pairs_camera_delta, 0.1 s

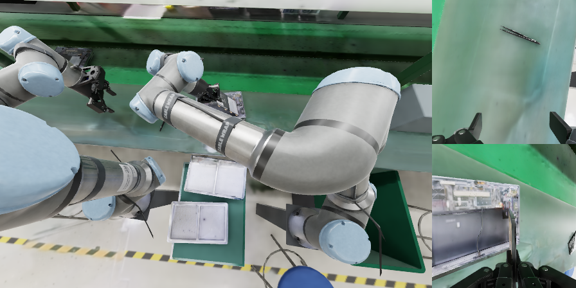R 14 -204 695, 66 16 74, 74 -29 -60, 5. L -462 -183 680, 20 28 94, 11 94 -31, 88. Camera 742, -3 -31 -95

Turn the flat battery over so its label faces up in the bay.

R: position x=+2 y=+1 z=+5 rotation rx=-0.4 ry=+0.1 rz=+0.0 grip=+27 | L: position x=+0 y=+0 z=+0 rotation rx=+0.0 ry=+0.0 rz=-0.1
